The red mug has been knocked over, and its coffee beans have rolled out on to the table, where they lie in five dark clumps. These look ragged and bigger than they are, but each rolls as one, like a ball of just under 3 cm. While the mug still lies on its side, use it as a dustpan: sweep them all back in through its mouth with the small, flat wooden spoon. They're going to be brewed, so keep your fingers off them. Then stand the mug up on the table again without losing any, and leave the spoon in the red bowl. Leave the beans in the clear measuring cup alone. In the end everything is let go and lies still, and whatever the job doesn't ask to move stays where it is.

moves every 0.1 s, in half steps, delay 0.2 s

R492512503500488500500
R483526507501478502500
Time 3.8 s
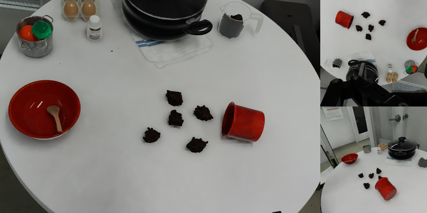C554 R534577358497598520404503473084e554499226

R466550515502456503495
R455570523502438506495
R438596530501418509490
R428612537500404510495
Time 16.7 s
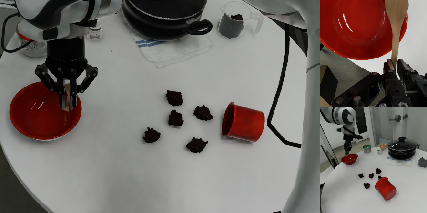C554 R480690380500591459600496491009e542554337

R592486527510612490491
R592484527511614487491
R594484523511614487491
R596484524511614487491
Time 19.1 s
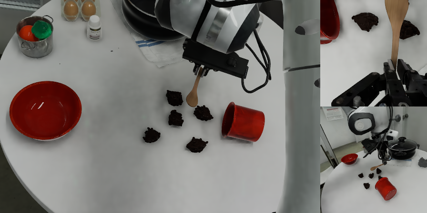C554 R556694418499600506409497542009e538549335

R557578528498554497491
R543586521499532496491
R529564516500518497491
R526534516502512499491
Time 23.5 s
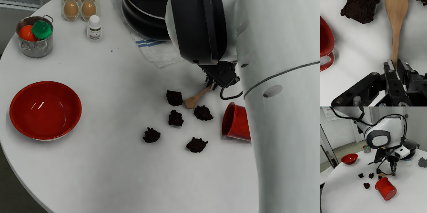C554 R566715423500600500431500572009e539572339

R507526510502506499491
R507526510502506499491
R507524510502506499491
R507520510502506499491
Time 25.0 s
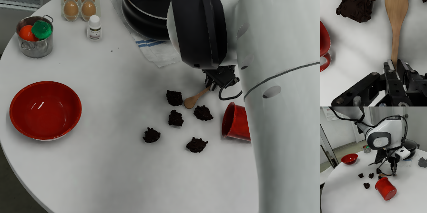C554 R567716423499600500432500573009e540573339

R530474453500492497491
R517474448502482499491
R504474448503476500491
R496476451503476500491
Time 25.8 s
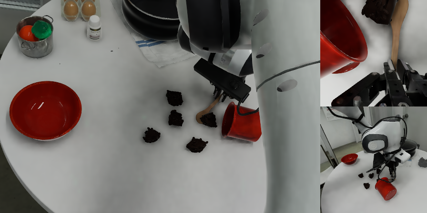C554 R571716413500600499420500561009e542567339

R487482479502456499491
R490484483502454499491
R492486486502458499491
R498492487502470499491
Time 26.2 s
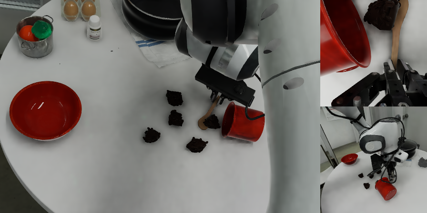C554 R569716412499600500411500545009e543566339

R498498487500480497491
R498498487500488497491
R498498487500490497491
R498498487500492497491
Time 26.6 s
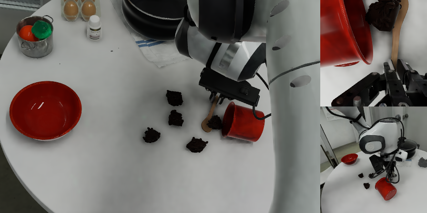C554 R569716412499600500407499536009e544565339

R498498487500492497491
R498498487500494497491
R498498487500494497491
R498498487
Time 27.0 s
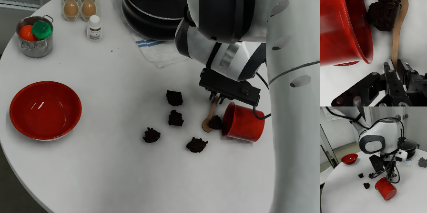C554 R569716412499600500406500535009e544565339

R498498487
R498498487
R507496490500494500491
R517492490499490498491
R523484491500486497491
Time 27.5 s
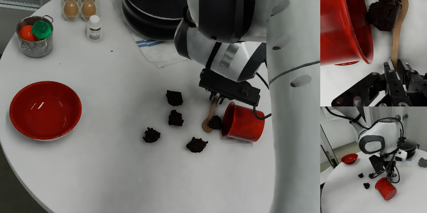C554 R569716412500600500406500534009e544565339

R527476490500482497491
R521470487502474506491
R511466485502470513491
R501462484503464520491
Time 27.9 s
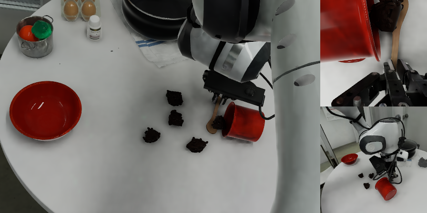C554 R571716411499600500404500527009e547564339

R495462484503460525491
R491468487502456526491
R487474489497452527491
R487480492496450525491
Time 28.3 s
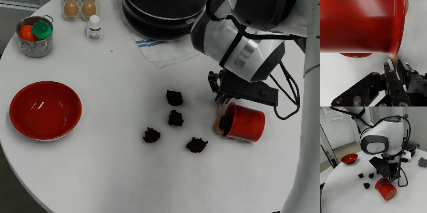C554 R571714410488599501401488510009e556562338

R487484499498450524491
R475466506499480518491
R460450509500508510491
R445452483499508498491
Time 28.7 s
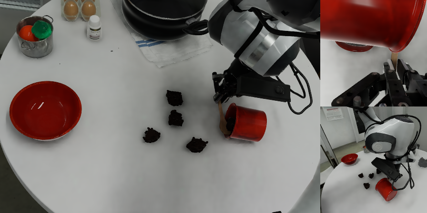C554 R569711410475597497404475490009e564560337

R433458452497500490491
R436466433498494484491
R442476416500488480491
R449480406502484476491
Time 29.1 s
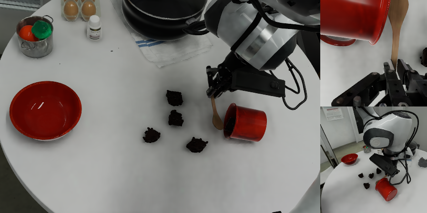C554 R561707408476597497404475490009e561556337

R457482400503480473491
R464482400503476473491
R470480408502476476491
R479478421504478478491
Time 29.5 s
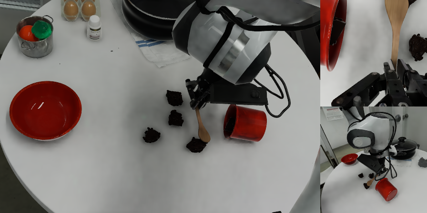C554 R551708397485599497403485481009e553550336

R489476434503480480491
R496476446503484483491
R500478456502486486491
R501480464503488488491
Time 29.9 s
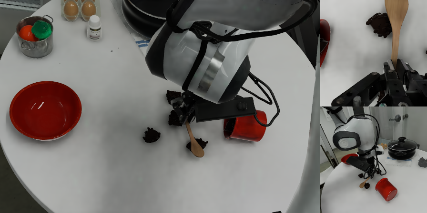C554 R545709388493600497405492471009e546547335

R503482470503490488491
R504484475503492490491
R504484475503492490491
R504484478503492490491
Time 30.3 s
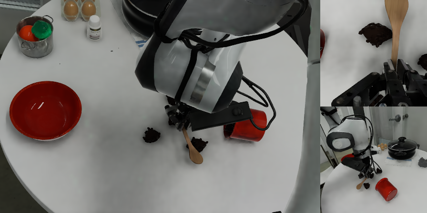C554 R544709384496600498406496467009e542545334

R505484479503492490491
R507482485501494492491
R509482489502496493491
R512480493502498493491
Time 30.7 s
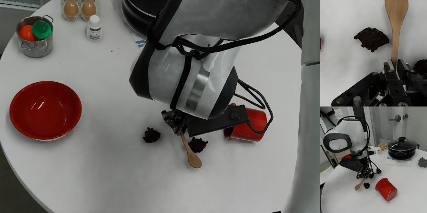C554 R542709381498600498407497465009e540545334

R514480495502498493491
R514480495
R511480495
R508482494
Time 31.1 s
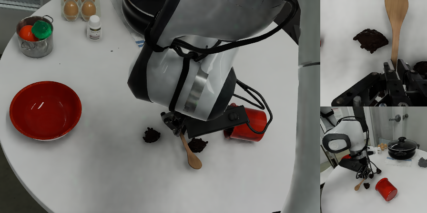C554 R543709381499600498407498464009e539545334

R504488495
R500494497
hold
hold
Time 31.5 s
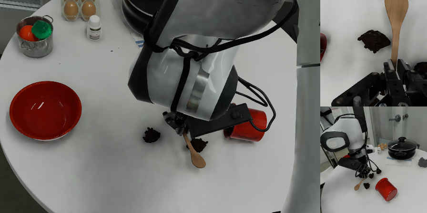C554 R544707380501600499407501463009e538543333

R501504502
R501504502
R500504503
R500504503
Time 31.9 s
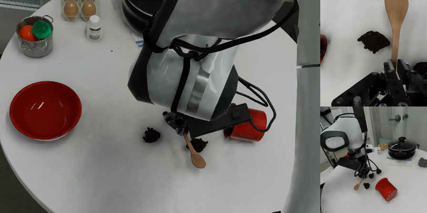C554 R544707380501600499407501463009e538543333

R500504503
R500504503
R500504503
R500504503
R500504503
R500504503
R500504503
R500504503
R500504503
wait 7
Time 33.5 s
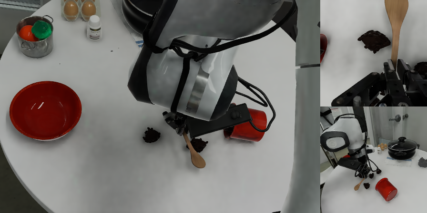C554 R544707381501600499407501463009e538544333

hold
R498508501500492503491
R497518502500484503491
R498540504500484503491
R500558503500488500491
R514554512500492500491
R524542522503492500491
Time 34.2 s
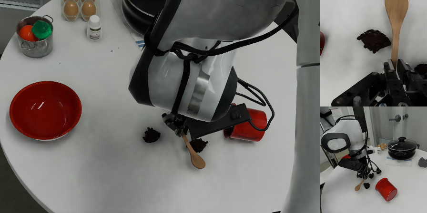C554 R544710380501600498409500459009e539546334

R537524540503494500491
R546510553
R548502562501500502491
R545500561498502501491
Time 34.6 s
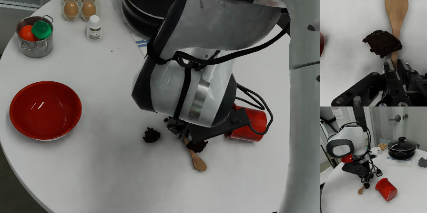C554 R548715384501600500409501459009e541552336

R539502563497508502491
R534504564497512502491
R533506565497522502491
R533506565497532502491
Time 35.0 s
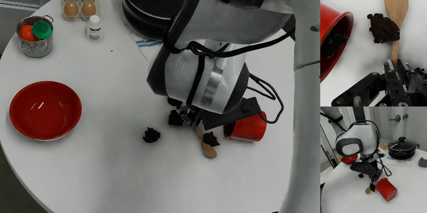C554 R555715394501600500407501463009e544554337

R532508561497542502491
R528508556497546502491
R517508540497536502491
R515508531497538502491
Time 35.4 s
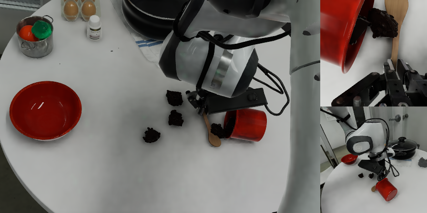C554 R561715403501600500402501480009e546558338

R513506525498540501491
R509504519498534501491
R508504514498534501491
R505502511497534502491
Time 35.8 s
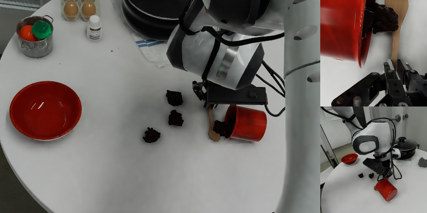C554 R565715407501600500400501498009e546561339

R509502509497534502491
R505500506497526502491
R505500506497524502491
R505502504497524502491
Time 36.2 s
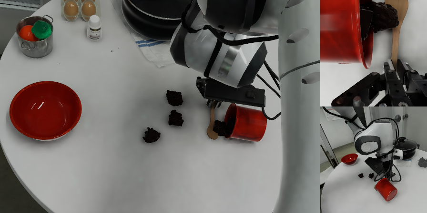C554 R567716408501600500401501514009e545562339

R505502504497524502491
R501502502497518502491
R497502502497512502491
R491500501498506501491
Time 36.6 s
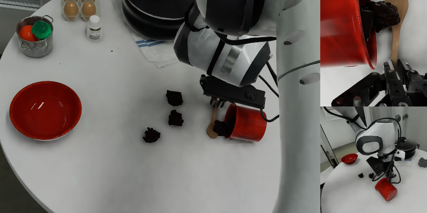C554 R569716409501600500403501524009e545563339

R491500501
R490500500
R491500501
R493500500
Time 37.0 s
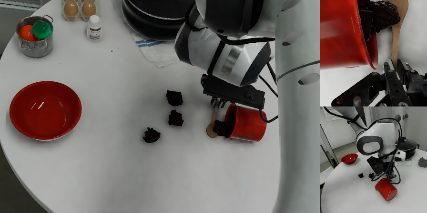C554 R569716409501600500403501526009e545563339

R496500501
hold
hold
hold
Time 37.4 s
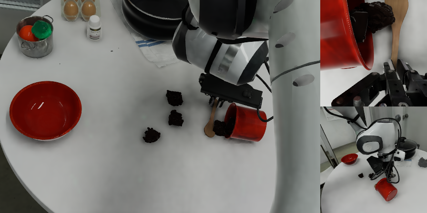C554 R568716409501600499404501527009e544564339

hold
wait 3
R509496499501496502491
R519492499503494500491
R523484498503488500491
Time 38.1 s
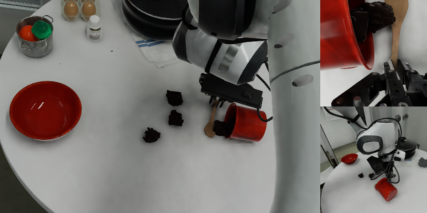C554 R568716409501600499404501527009e544564339

R525476497503484500491
R514470499504478509491
R504466502505472516491
R492466503503464525491
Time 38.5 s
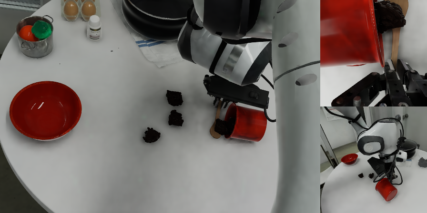C554 R572716409500600499402501520009e547563339

R487464502502460530491
R482468503500456530491
R484474505498452528491
R480476507499454526491
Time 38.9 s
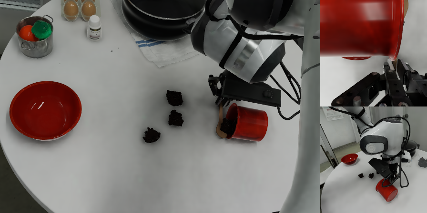C554 R571714409487599499401487503009e555562339

R477478509498458524491
R464460512500486517491
R452444513501514509491
R452450503500540500491
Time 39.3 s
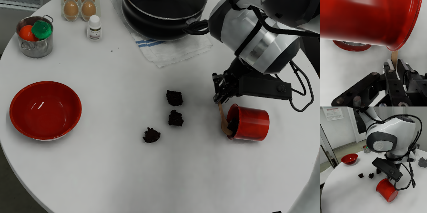C554 R569711410475597494404475486009e562561338

R454454491498562494491
R463466480497582485491
R470476470496596481491
R477480462494604478491
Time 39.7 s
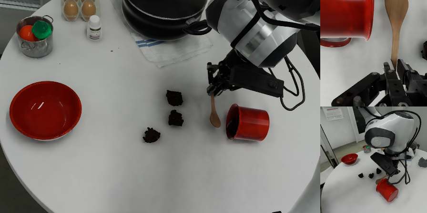C554 R562707412474596501404474510009e559558337

R481482460492608476491
R483480460491610477491
R483478463487610479491
R485478466487610482491
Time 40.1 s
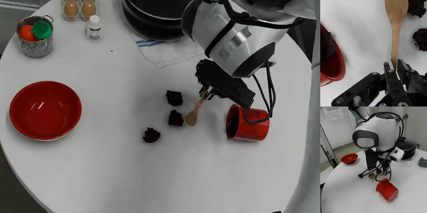C554 R558709409485599507421484559009e547555337

R488478467485610483491
R489482468488602487491
R492488469487592489491
R497498472489574491491
